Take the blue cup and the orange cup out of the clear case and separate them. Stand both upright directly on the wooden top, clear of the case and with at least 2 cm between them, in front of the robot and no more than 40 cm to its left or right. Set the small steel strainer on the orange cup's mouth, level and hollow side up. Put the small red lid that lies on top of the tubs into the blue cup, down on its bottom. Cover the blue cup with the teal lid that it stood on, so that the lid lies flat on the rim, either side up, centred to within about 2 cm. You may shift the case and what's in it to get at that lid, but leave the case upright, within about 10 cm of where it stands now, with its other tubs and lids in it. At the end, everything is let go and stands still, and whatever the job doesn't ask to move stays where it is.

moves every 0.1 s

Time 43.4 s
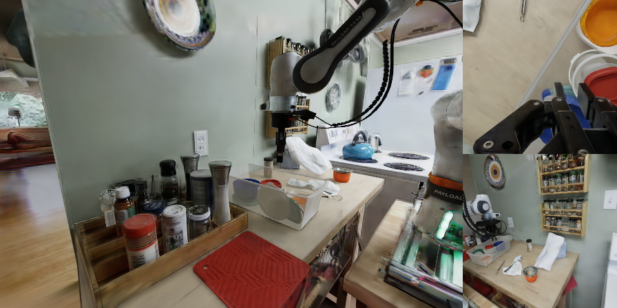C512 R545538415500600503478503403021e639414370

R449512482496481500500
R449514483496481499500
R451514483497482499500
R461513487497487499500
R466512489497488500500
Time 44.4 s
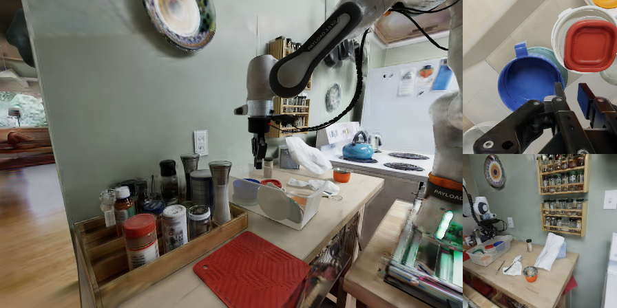C512 R524542407500600502509502400021e623418374

R480508494498493499500
R481508494498493499500
R481508494498493500500
R483508495498494500500
R486508496498495500500
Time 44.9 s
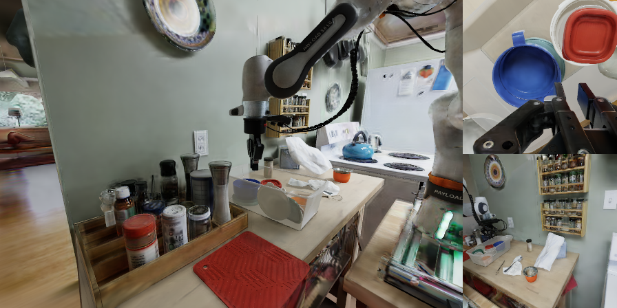C512 R521543405500600501514501401021e621419375

R488507497499496500500
R490507498499497500500
R491506498
R491506498
R492506498
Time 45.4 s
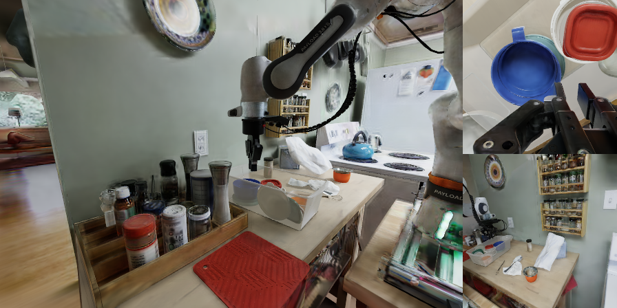C512 R519544405500600501516501401021e619420375

R493505499
R496503499
R498501499
hold
R500498499
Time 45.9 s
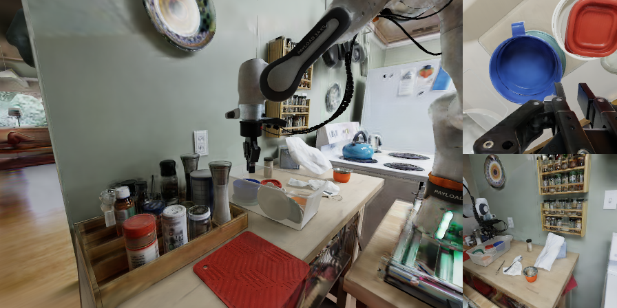C512 R518545405500600501517501401021e617421376

R501498499
hold
hold
hold
hold
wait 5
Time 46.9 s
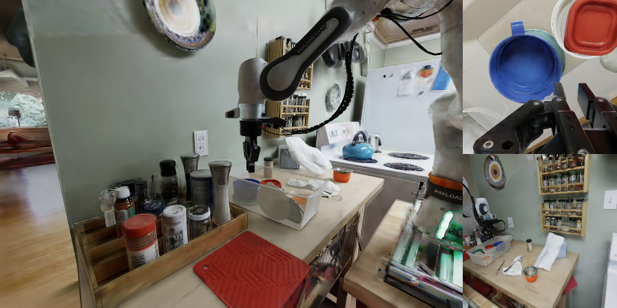C512 R517545405500600500517500401021e617421376

hold
R502501500
hold
hold
hold
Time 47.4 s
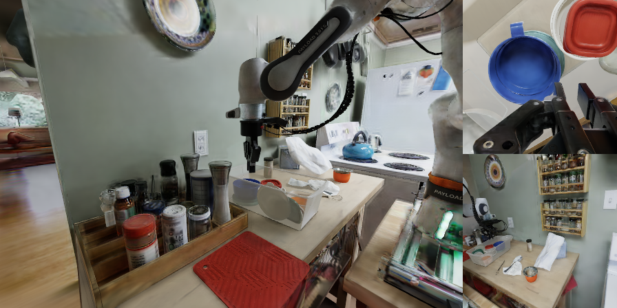C512 R518545405500600500517500401021e618421376

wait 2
R499508501
R499516502
R498528503502501500500
R496537504
R495536505
R494535506503502500500
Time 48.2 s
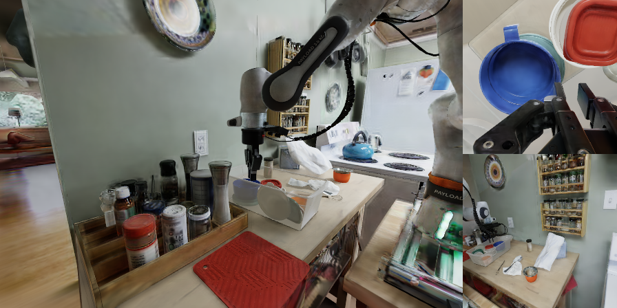C512 R519553404500600500517500401021e615422377

R494530507503502500500
R494522506503502500500
R495520505503501500500
R495518505503501500500
R495518505
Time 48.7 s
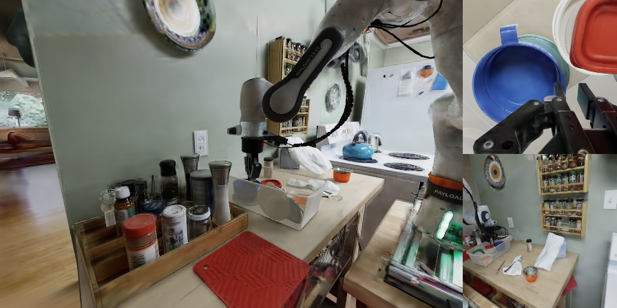C512 R519559405499600501517501401021e611424378

R495517505
R495517504
R495516504
R495517504
R496515504
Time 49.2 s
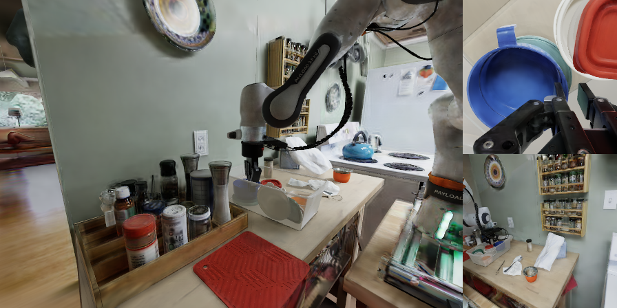C512 R519562405499600501517501401021e610426379

R496513504
R496510504
R495508504
R495507504
R495507504
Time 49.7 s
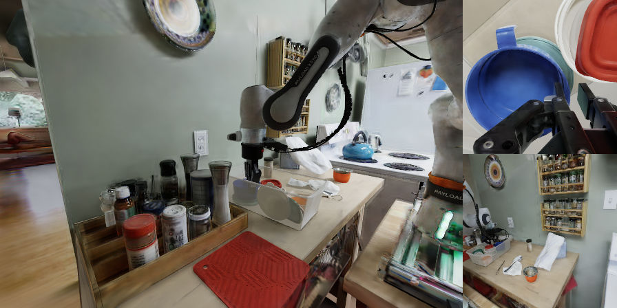C512 R519564405499600501516502401021e608426379

R496506503
R496505503501501500478
R496502502500501500478
R496500502500500500482
R497499501500500500491
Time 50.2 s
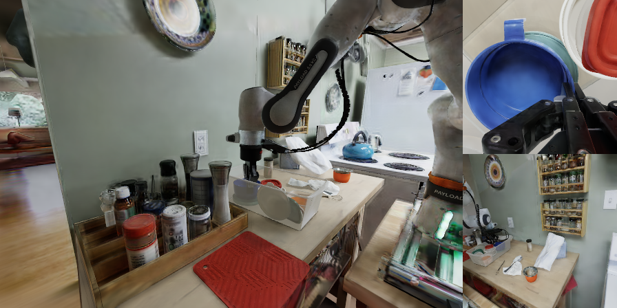C512 R517565406499600503515503401004e607427380

R502501500500500499495
R503501500
R503501500
R503501500
R503501500
R503501500
R503501500
R503501500
R503500500
R502500499
R502500499
R502500499
R502500499
R502500499
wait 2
R501493500
R501486500
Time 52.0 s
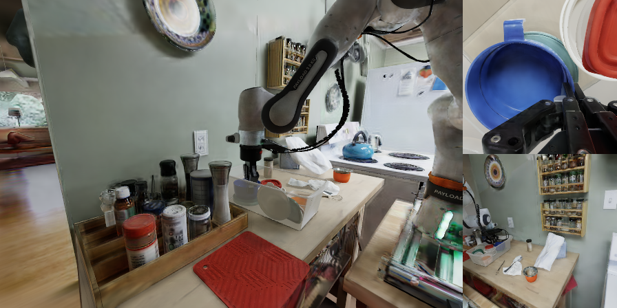C512 R517565406500600503516503401004e608427380

R501468501
R500451501
R499431504
R499418505499499503496
R503418512499491503496
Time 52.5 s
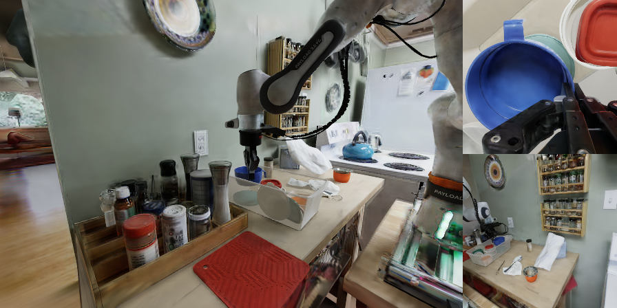C512 R518550408503600504516504401004e614423377

R507424519499483504496
R511444529499479504496
R514461535498477503496
R512476530498481503496
R512486532498481503496
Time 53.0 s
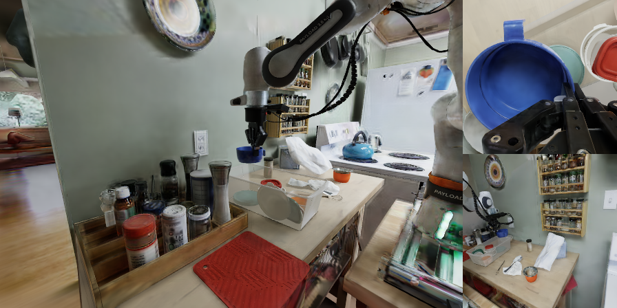C512 R524534420501600504538504407004e624418376

R512491534499481503496
R512492533499482504496
R513492536499482504496
R513493538499481505496
R511493536499481505496
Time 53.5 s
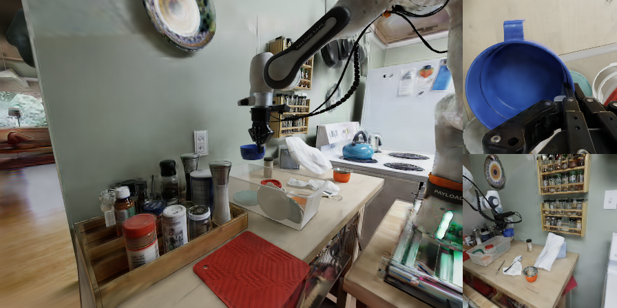C512 R531533434502600504557502418004e626418379

R510493538500481506496
R509493540500480506496
R506494538500482506496
R505495541500481506496
R503497544501480507496
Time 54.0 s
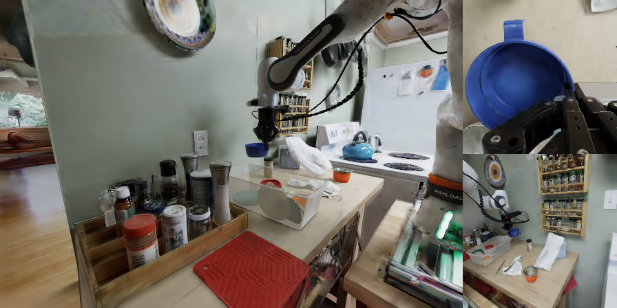C512 R539533448501600502574501432004e627418382

R500498541501482507496
R498509539501480507496
R497518536501477506496
R493517527501482506496
R491525521501483506496
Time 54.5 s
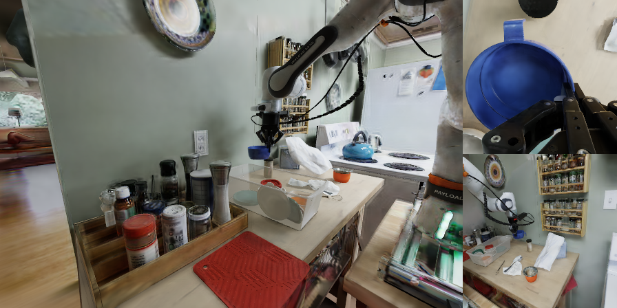C512 R544539459500600501587501451004e625420387

R488531517501482507496
R488532515501483507496
R489537512502487506496
R489539510502491506496
R489537507502494506496
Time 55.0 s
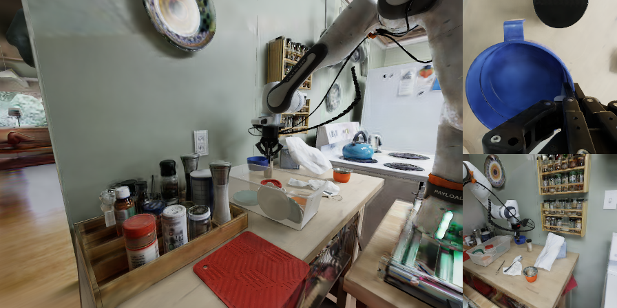C512 R544554462499600501594501466004e619425393

R489533505501496506496
R489526505501497506496
R489518505502498506496
R489513506502499507496
R489509506502499507496
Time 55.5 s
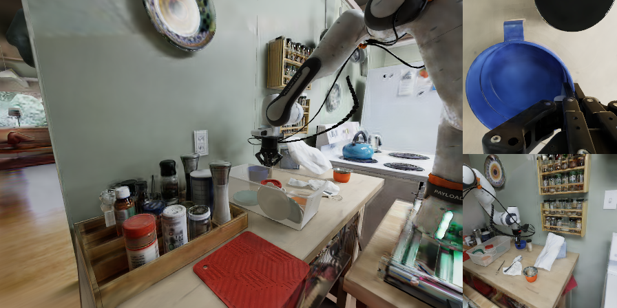C512 R544565462499600501595501468004e615429397

R489507505502499506496
R490506505501499506496
R490505504501499506496
R489505505502499506496
R489505505502499506496
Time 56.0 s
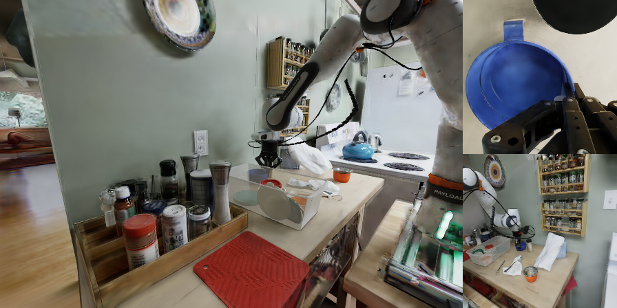C512 R544569462499600501595501468004e613431399

R489503505502499506496
R490503504501499506496
R491503504501499506496
R491502504501499506496
R491502504501499505496
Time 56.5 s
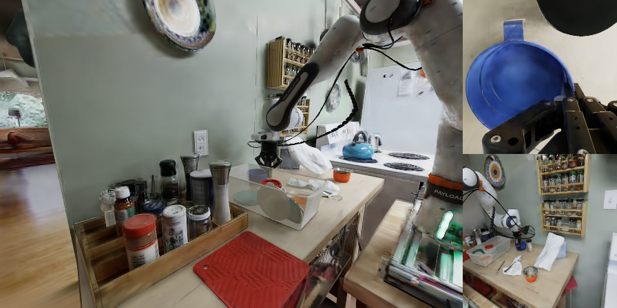C512 R543569462498600501595503468004e613431399

R491502503501499505496
R493501503501499505496
R495500502501499503496
R498499501
R499499500500500501524
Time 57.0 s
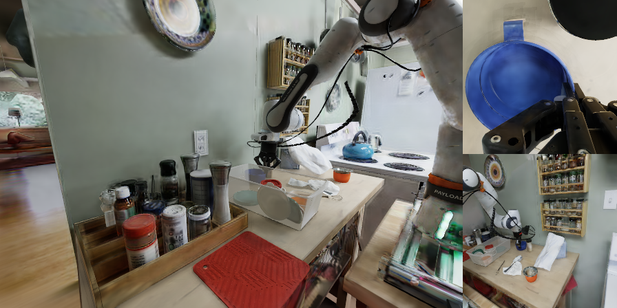C512 R542570463494600502595507469005e613431400

R499499500500500501524
R500499500500500500521
R500498500500500500512
R500497500
R500497500
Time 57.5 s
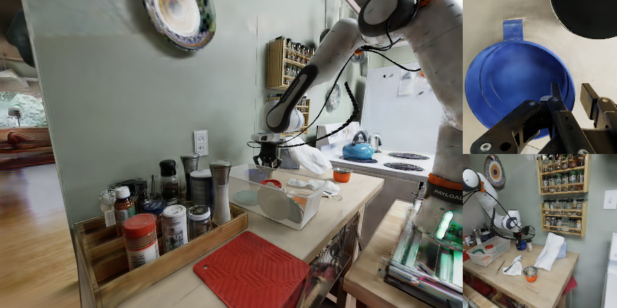C512 R541570463493600502595507469028e613432400

R500497500
R500497500
R500497500
R500497500
R500497500
R500497500
R501498500
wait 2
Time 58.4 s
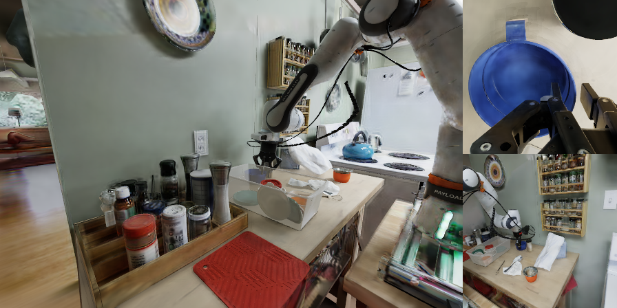C512 R541570463493600502595508469028e614431400

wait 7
R501493499
R501485499
R500468498
R500453496
R500447490500508499500
R499447483499516499500
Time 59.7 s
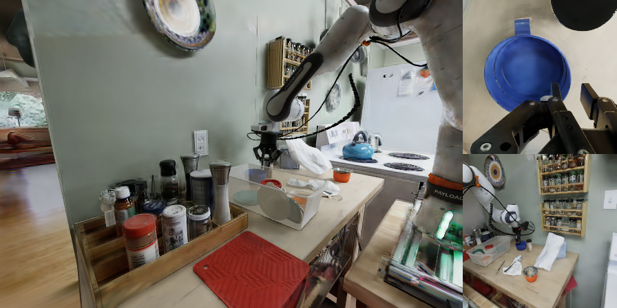C512 R541557463493600502594507466028e618427395

R499453476499522499500
R499458471499525498500
R499466467500526498500
R500471465500527497500
R501480463500527497500
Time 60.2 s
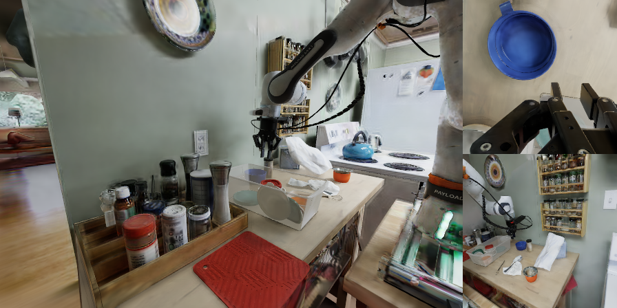C512 R539543451494600500579505439028e624420386

R501486461500527497500
R501494459501527497500
R500499457501527497500
R499502455501527497500
R498502453501527498500
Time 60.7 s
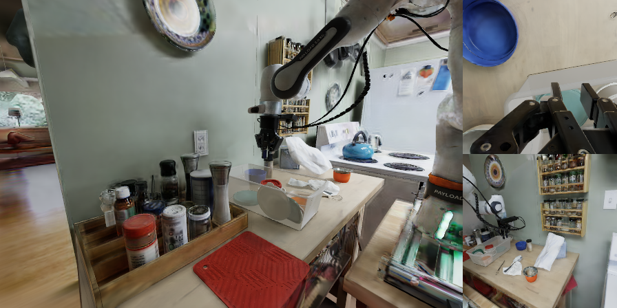C512 R537541436497600500558502418028e627418380

R498502454501527498500
R498501455501526498500
R499500470502519499500
R499500474502517499500
R498500477502517499500
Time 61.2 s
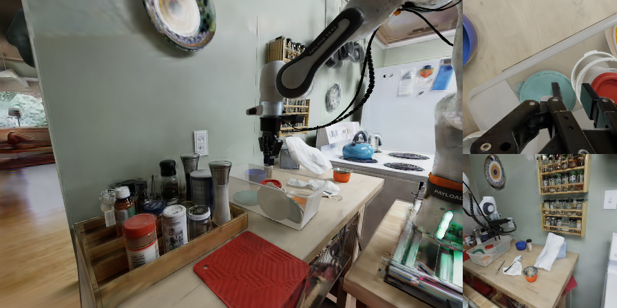C512 R536543419499600498531499405028e629416375

R497500477502516499500
R497500482502512499500
R497500485503511499500
R498499488503510500500
R498499489502509500500
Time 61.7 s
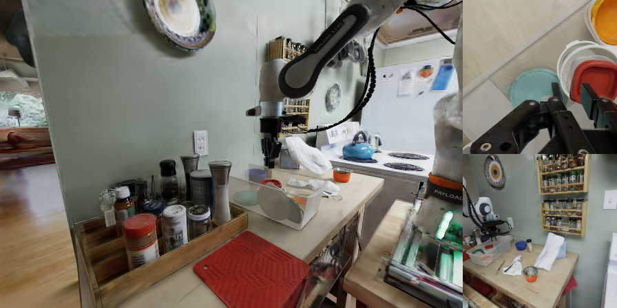C512 R535543412500600498518498402028e630416374

R498499490502508500500
R497499491502507500500
R497499492502506500500
R497499492502506500500
R497499492502506500500
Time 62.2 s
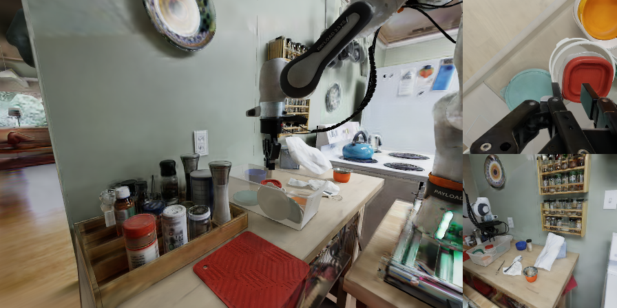C512 R535544408500600498510498401028e630416373

R497499494502505500500
R498498496502503500500
R498498498502502500500
R498498499
R498498500
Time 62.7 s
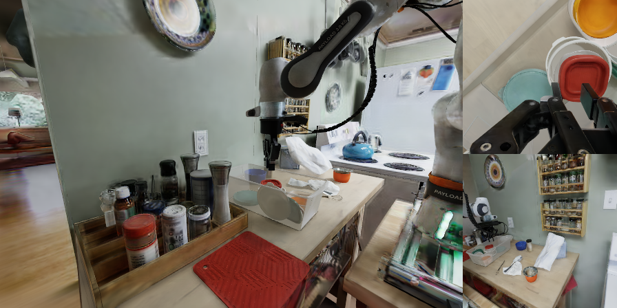C512 R535544407500600498508498400028e630416372

R498498500
R498498500
R499499501
hold
R500500502
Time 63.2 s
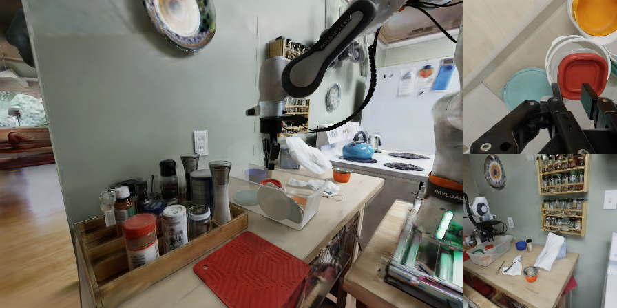C512 R535543406500600500507500400028e630416372

hold
hold
hold
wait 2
R499507501500501500500
R499515501
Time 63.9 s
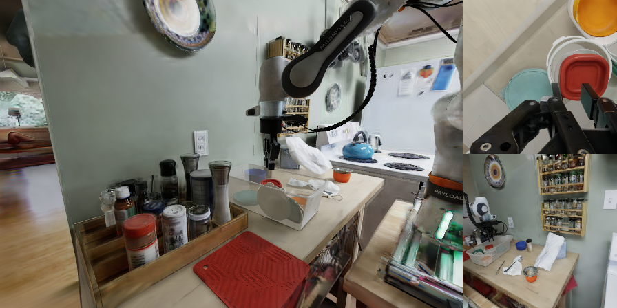C512 R535543407501600500506500400028e630416372

R499521502500502500500
R498525502
R497524502500502501500
R496522502
R495519501
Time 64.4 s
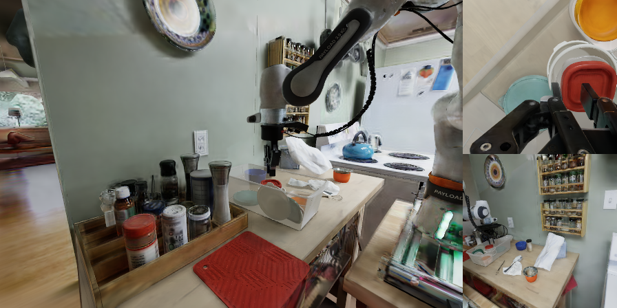C512 R536549407501600500504500400028e627417373

R495517501
R495514501
R495514501
R495515501
R495515501
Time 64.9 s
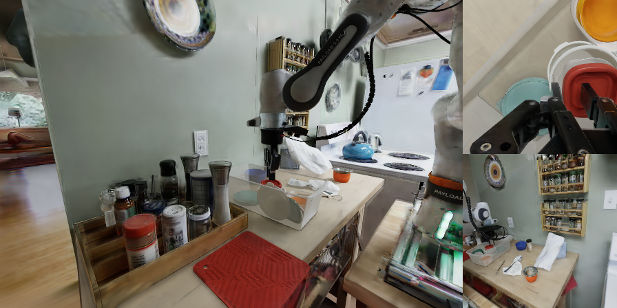C512 R536552407501600500504500400028e626417374

R495513501
R495511501
R495508502
R496507502
R496506502
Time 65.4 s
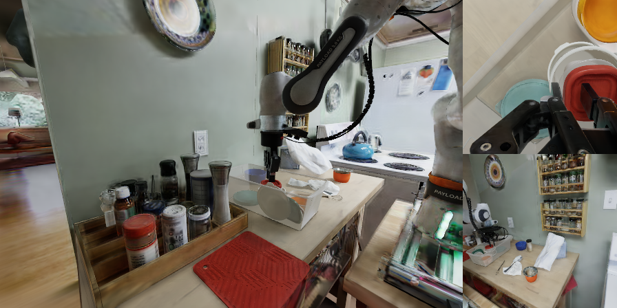C512 R536554407501600500504500400028e624418375

R495506501
R496506501500500501472
R497504501500500500472
R498502501500500500476
R499502501500500500485
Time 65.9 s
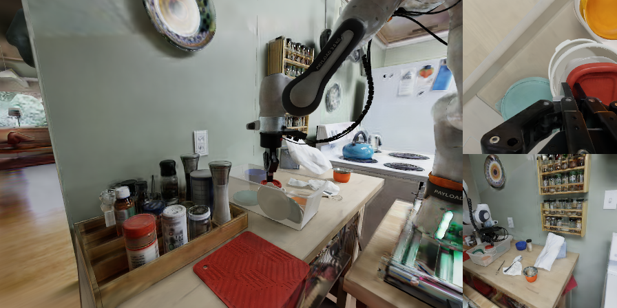C512 R535555407500600500504500400007e624418375

R500502500500500500493
R500502500500500500493
R500501500500500500493
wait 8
R500494502
R500486503
R499468509
R498450514
R498447526501496499494
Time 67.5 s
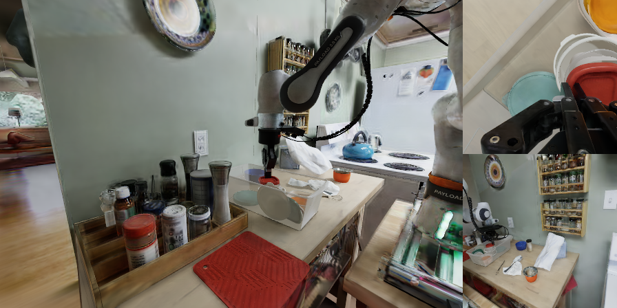C512 R533550410499600501503501400006e625418375

R499450535501491500494
R500459540502488500494
R501473543502486499494
R500482545502485499494
R498488545502484499494
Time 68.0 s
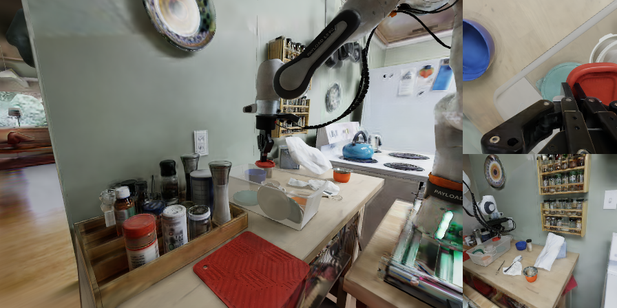C512 R532541426496600505516505401006e627417377

R497492534501488498494
R495493535501488499494
R493494538502486499494
R491493544502485500494
R492492536502488500494
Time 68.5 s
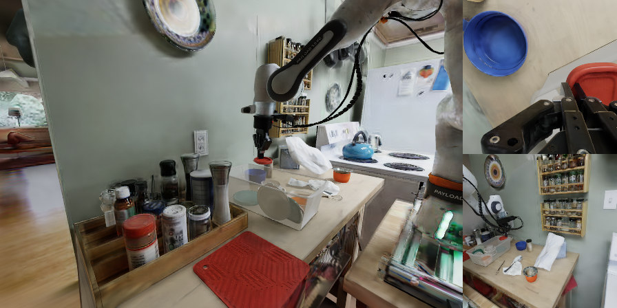C512 R531541440496600507530508405006e623419382

R491494538502487501494
R490496541502486501494
R489497546503484501494
R490497537502487501494
R490504537503487501494
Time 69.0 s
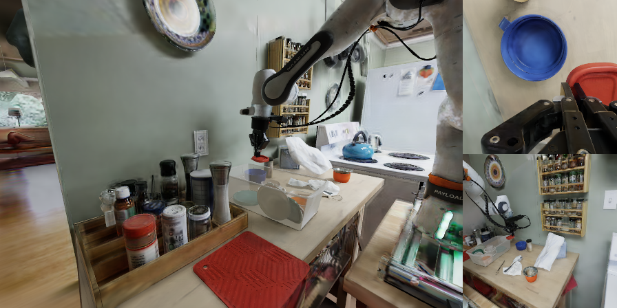C512 R529543454495599509544511411006e619423388

R489510536503486502494
R489514538503484502494
R490511532502487502494
R491510528502488502494
R490509522502490502494
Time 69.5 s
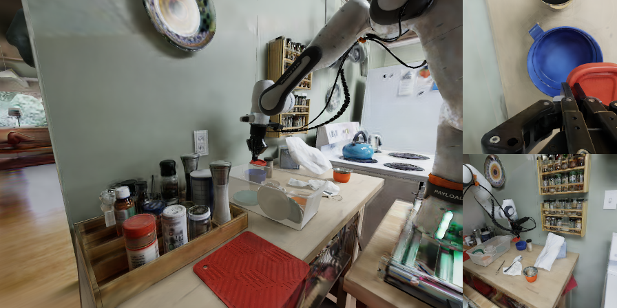C512 R528550465492599512556514418006e615428394

R490507518502490502494
R491505515501491501494
R492502513501493501494
R492500512501494502494
R493496509501495502494
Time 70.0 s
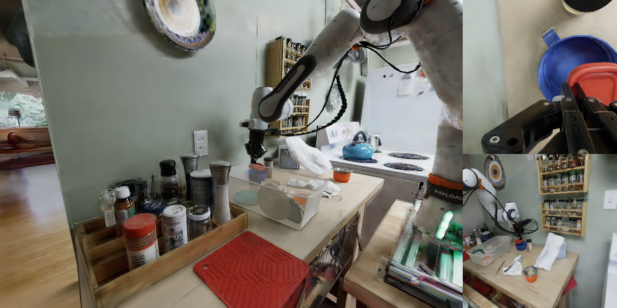C512 R527556470491599512561515422006e612431398

R494495508501495502494
R494495508501495501494
R494496508501495501494
R493497509501495501494
R494495508501496502494
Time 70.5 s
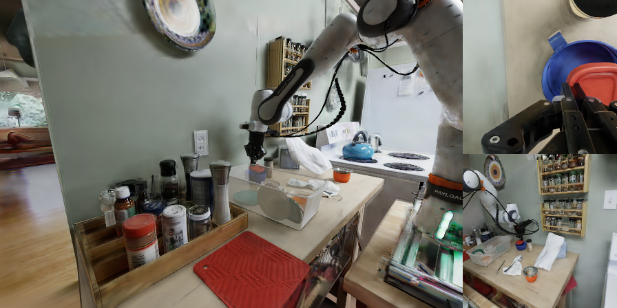C512 R527558472490599513564516425006e611433399

R494493506500496502494
R495491504500497501494
R495489503500497501494
R495489503
R495489503
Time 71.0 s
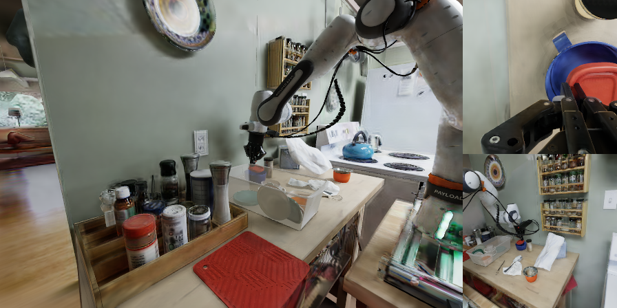C512 R526558473489599513565517426006e611433400

R497491502
R499493500
R501496498
R502497497
R503498497
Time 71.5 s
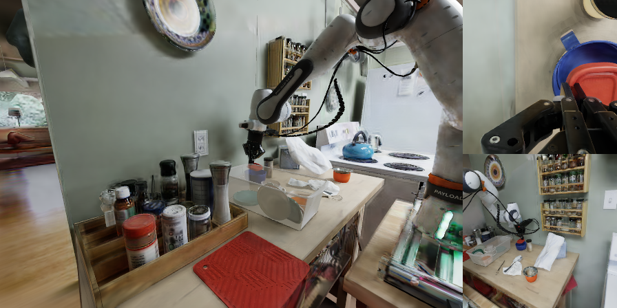C512 R525557474488598514566518427006e611433401

R503498497
R502498498
R501498498
R501498498
hold
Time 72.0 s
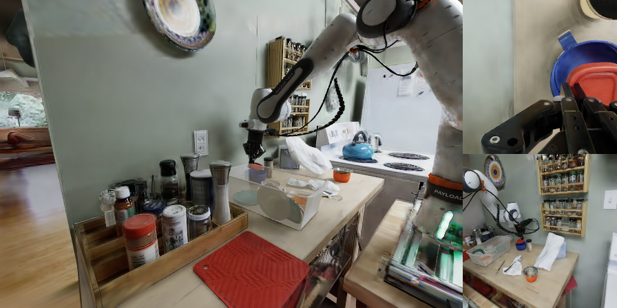C512 R525556473489599513566517427006e611433400

hold
hold
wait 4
R501507499
R500513499
R500520499
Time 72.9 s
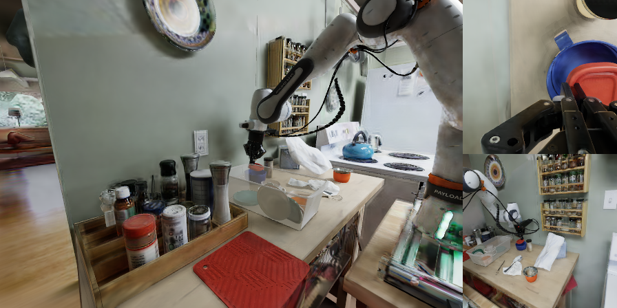C512 R526557472490599512566516427006e611433400

R498526500
R495529502
R493530504
R492524506502500502494
R492521506502500502494
